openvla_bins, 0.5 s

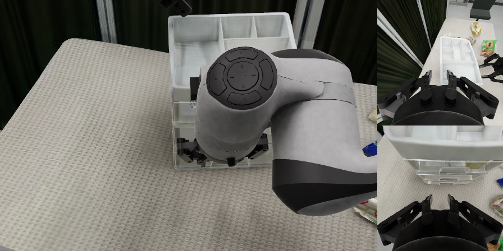R 49 53 819, -2 31 95, 100 -5 3, 43. L -13 -219 863, 61 49 63, 6 76 -65, 42. Camera 769, 0 -67 -74

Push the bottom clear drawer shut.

128 128 128 128 128 128 128 123 124 123 129 129 128 126
